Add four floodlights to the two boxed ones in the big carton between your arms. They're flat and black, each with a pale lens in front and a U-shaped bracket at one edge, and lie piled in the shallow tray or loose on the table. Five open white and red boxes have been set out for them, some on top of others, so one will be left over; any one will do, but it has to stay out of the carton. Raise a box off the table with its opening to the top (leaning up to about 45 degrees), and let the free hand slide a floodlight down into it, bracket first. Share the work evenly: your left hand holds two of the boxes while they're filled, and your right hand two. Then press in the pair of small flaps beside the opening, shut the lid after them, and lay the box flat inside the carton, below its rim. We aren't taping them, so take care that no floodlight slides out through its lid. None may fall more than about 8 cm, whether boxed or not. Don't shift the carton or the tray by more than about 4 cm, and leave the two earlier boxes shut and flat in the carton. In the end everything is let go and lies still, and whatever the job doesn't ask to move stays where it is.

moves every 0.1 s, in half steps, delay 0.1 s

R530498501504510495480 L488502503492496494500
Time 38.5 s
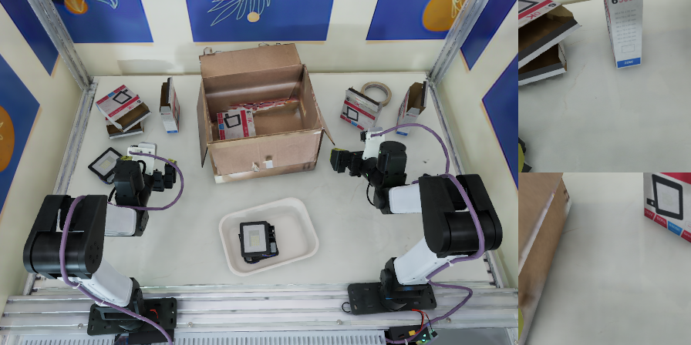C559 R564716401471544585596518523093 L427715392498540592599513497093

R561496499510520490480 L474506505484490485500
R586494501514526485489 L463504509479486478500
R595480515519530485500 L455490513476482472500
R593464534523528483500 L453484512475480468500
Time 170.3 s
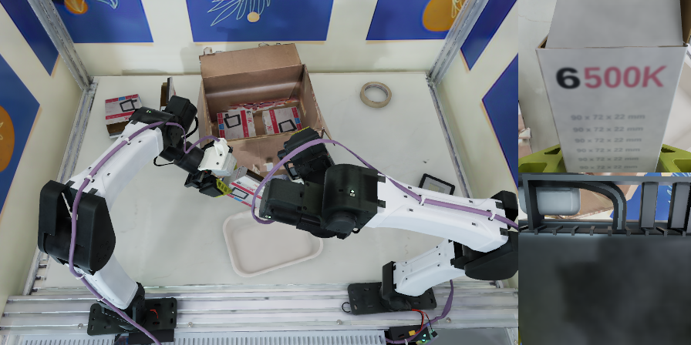C559 R529651354505541591449423538090 L488688356574565481471504404037

R509470512530506498490 L532470485486502499490
R506478512530506498490 L528472484486502499490
R506478512528506499490 L522476484486502499490
R505472514529506502490 L517478485486500499490
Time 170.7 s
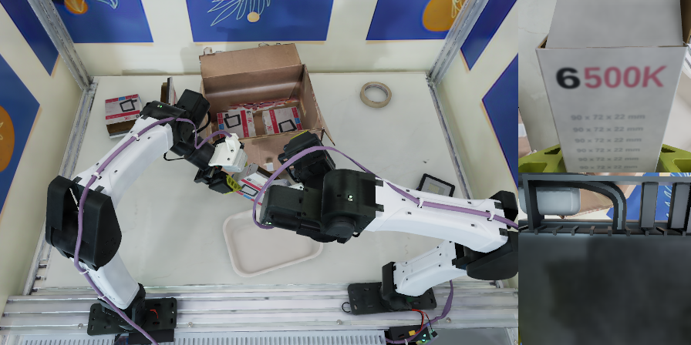C559 R530652354505539592445425535090 L493685356573564479469504405037

R505466514529508505490 L515480484487500500490
R505466514529508505490 L513480483487500500490
R505468514528508506490 L515480484487502500490
R505472514526508505490 L514480485488502499490
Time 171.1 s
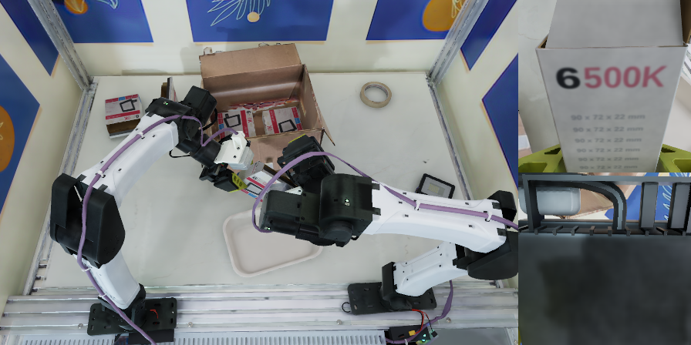C559 R529654353505538593443425534090 L496684356573565478468504405037

R503470515527508508490 L508484483486500499490
R503466515527508508490 L501488483486498499490
R505464516527508508490 L499488484487498500490
R506462515527508508490 L499488484488498499490
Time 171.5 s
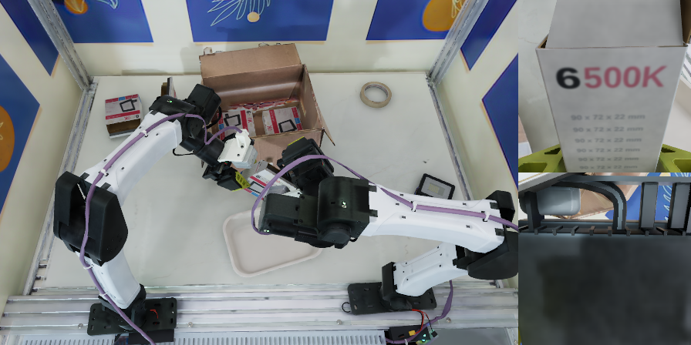C559 R529655353505537593442426533090 L498683357573565477467503406037

R506462515527508508490 L499488484488500499490
R508460516527508508490 L499488484488500499490
R507462513525508507490 L501488486490500497490
R509466512521508506490 L501490488492500497490
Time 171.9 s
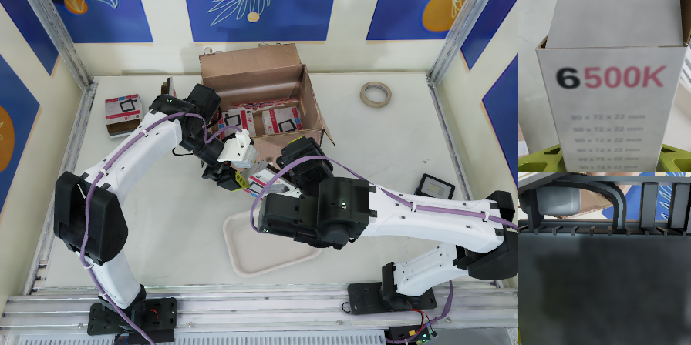C559 R529654354505534594443424531090 L497683356572565476468501405037

R507474511516506502490 L502492491494500495490
R507480508512504501490 L502494494
R504486505509502502490 L502494497
R503492502
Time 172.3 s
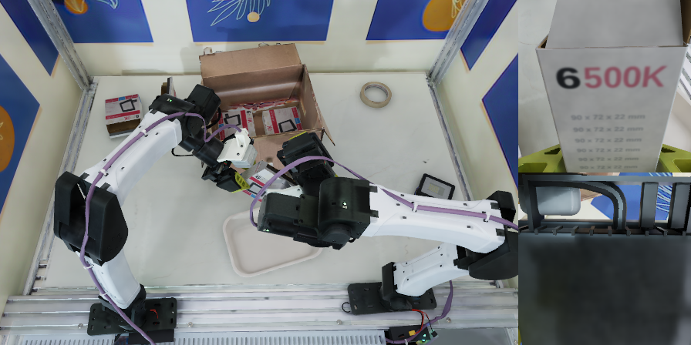C559 R529651354506528596446420527090 L498682355573563474468498405037

hold
hold
R500506500
R500504500
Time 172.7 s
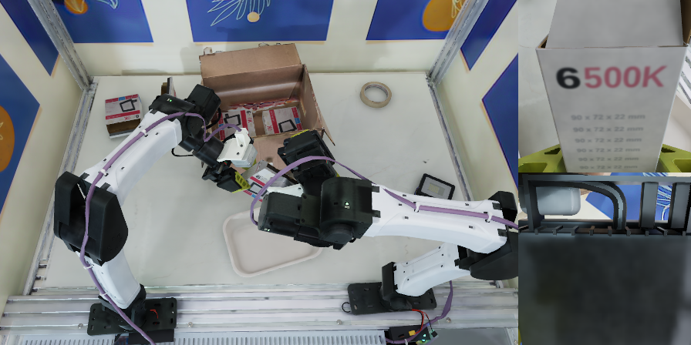C559 R529650355506526596447419525090 L498682355574562474468498405037

hold
hold
hold
R494514501496500499490
